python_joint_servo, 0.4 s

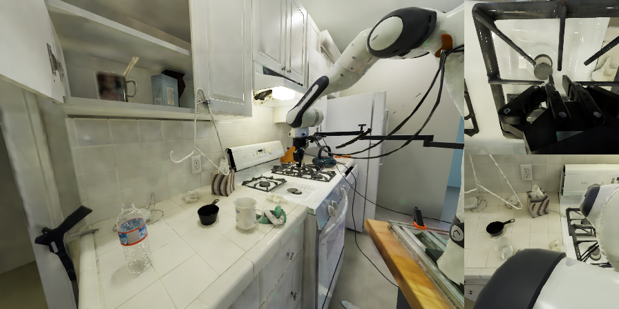R joints -24 18 -22 -113 8 130 -35, 427 -425 162, -1 0 -100, 24 97 0, 18. Camera 375 531 376, 45 -88 -15, -89 -45 -3
arm.servo_j([-0.425, 0.307, -0.377, -1.980, 0.139, 2.276, -0.609])
arm.gripper.move(0.018)

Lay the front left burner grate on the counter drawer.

arm.servo_j([-0.419, 0.302, -0.378, -1.986, 0.135, 2.280, -0.595])
arm.gripper.move(0.058)
